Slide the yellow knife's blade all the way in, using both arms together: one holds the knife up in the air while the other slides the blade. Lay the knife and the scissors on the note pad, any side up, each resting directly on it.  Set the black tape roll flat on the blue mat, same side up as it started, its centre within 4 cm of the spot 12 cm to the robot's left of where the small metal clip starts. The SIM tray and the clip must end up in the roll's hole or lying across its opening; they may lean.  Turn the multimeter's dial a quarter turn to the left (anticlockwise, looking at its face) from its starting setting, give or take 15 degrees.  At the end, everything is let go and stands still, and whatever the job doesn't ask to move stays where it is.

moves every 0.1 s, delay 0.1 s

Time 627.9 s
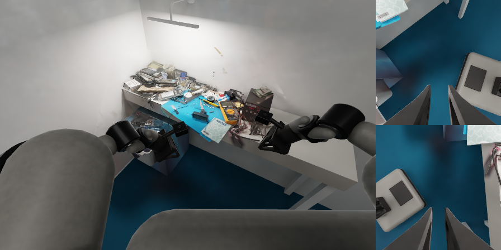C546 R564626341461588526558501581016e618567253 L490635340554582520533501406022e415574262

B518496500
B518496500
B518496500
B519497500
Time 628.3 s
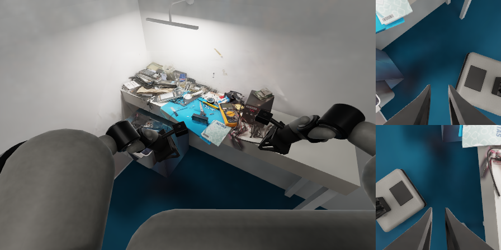C545 R566622341461588526558501581016e620563253 L491632340554582520533501406022e416570262

B519497500
B519497500
B519497500
B519496500
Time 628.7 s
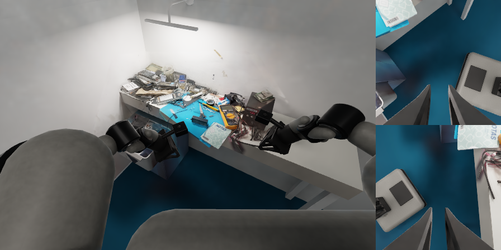C545 R567623345461588526557501582016e622564258 L492632344553582520534501406022e418571265

B519496500
B519496500
B519496500
B519497500
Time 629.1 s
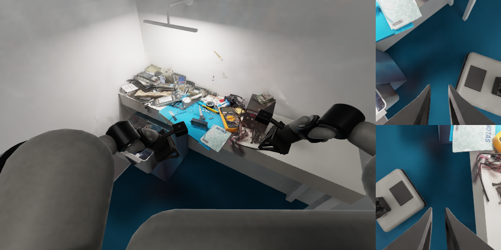C545 R565619345461588526557501582016e620561258 L491629343553582520534501406022e416568264

B519497500
B519497500
B519497500
B518496500
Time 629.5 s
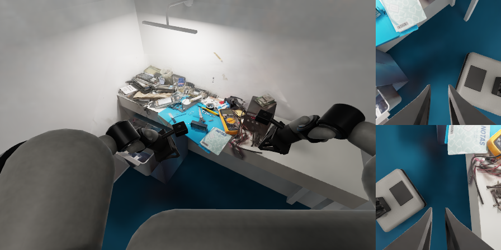C545 R564623344461588526557501582016e618564257 L489632343553582520534501406022e415571264

B518496500
B518496500
B519497500
B519497500
